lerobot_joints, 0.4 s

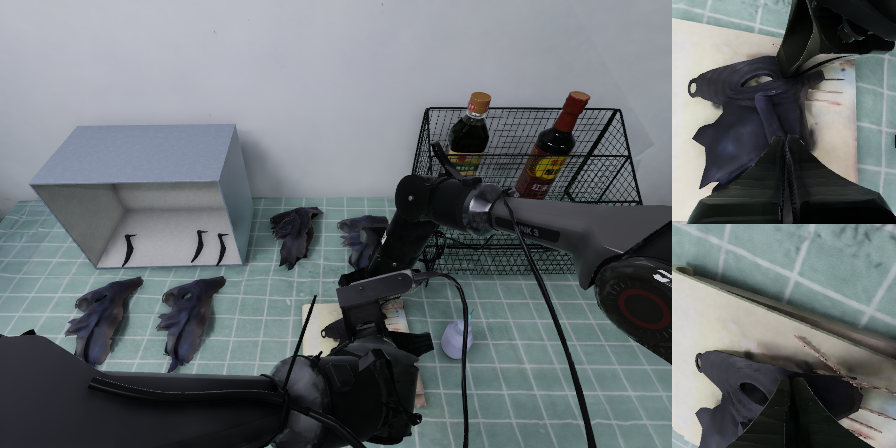R joints 28 123 -89 21 61 -1, 327 -23 45, -18 29 -94, 32 -89 -33, 0. L joints -68 106 -61 48 40 -115, 251 -18 80, 54 -8 -84, 15 -97 19, 0. Camera 26 38 561, 69 -2 -72, -2 -100 1
{"right_j1.pos": 28.0, "right_j2.pos": 123.2, "right_j3.pos": -89.0, "right_j4.pos": 21.0, "right_j5.pos": 60.7, "right_j6.pos": -1.0, "right_grip.pos": 0, "left_j1.pos": -68.0, "left_j2.pos": 106.4, "left_j3.pos": -61.2, "left_j4.pos": 47.8, "left_j5.pos": 39.5, "left_j6.pos": -114.7, "left_grip.pos": 0}

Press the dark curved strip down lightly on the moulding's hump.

{"right_j1.pos": 28.1, "right_j2.pos": 123.7, "right_j3.pos": -89.2, "right_j4.pos": 20.7, "right_j5.pos": 61.1, "right_j6.pos": -0.6, "right_grip.pos": 0, "left_j1.pos": -67.1, "left_j2.pos": 109.2, "left_j3.pos": -59.6, "left_j4.pos": 51.8, "left_j5.pos": 36.0, "left_j6.pos": -119.5, "left_grip.pos": 0}
